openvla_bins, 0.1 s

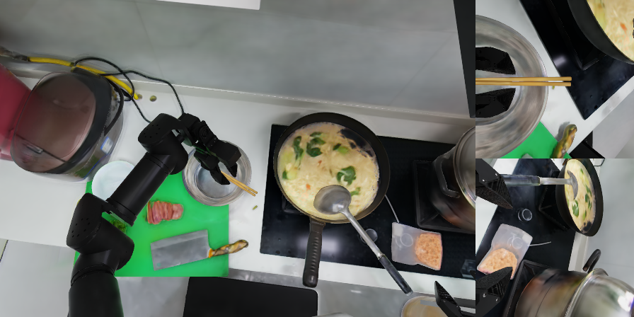R 527 286 781, -22 -53 82, 97 -24 10, 92. L -23 62 995, 38 58 72, -62 74 -27, 22. Camera 1021, 0 -34 -94

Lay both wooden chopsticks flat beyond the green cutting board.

128 128 128 128 128 128 255 128 128 128 128 128 128 0
